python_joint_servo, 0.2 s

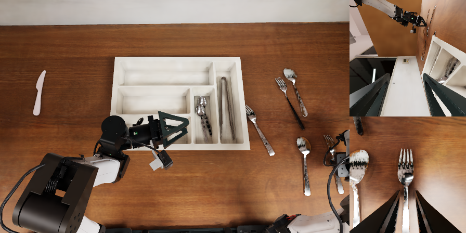R joints -56 100 50 -29 -18 -57, 219 -484 14, 35 1 -94, 3 -100 0, 31. L joints -19 96 26 70 60 93, 282 0 175, 20 -98 0, 1 0 -100, 68. Camera 30 35 886, 37 -2 -93, -2 -100 1
right.servo_j([-0.982, 1.745, 0.881, -0.515, -0.309, -0.993])
right.gripper.move(0.031)
left.servo_j([-0.338, 1.675, 0.450, 1.230, 1.039, 1.621])
left.gripper.move(0.068)

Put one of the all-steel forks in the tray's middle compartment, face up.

right.servo_j([-0.976, 1.741, 0.858, -0.508, -0.300, -0.999])
right.gripper.move(0.032)
left.servo_j([-0.338, 1.685, 0.441, 1.237, 1.049, 1.607])
left.gripper.move(0.069)
